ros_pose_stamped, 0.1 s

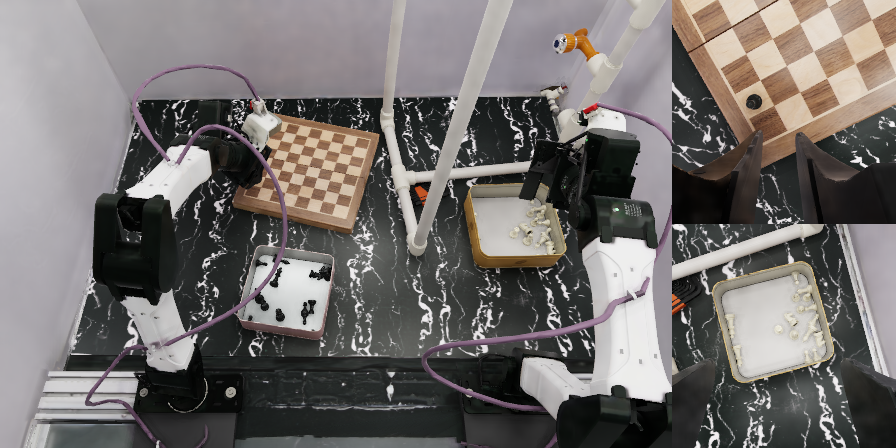R 294 -356 276, 78 -20 -59, -23 -97 3, 92. L 445 209 106, 51 -40 -76, -68 -73 -7, 24. Camera -188 22 969, 51 1 -86, 1 -100 -1
right_pose: {position: {x: 0.2943, y: -0.3564, z: 0.2764}, orientation: {x: 0.886, y: -0.096, z: 0.449, w: 0.065}}
right_gripper: {position: 0.0916}
left_pose: {position: {x: 0.4452, y: 0.2094, z: 0.1065}, orientation: {x: 0.869, y: -0.352, z: 0.334, w: 0.097}}
left_gripper: {position: 0.0241}

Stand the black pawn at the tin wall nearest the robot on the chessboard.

right_pose: {position: {x: 0.2944, y: -0.3561, z: 0.2765}, orientation: {x: 0.886, y: -0.096, z: 0.449, w: 0.065}}
left_pose: {position: {x: 0.4038, y: 0.2027, z: 0.1112}, orientation: {x: 0.851, y: -0.435, z: 0.284, w: 0.076}}
left_gripper: {position: 0.0245}
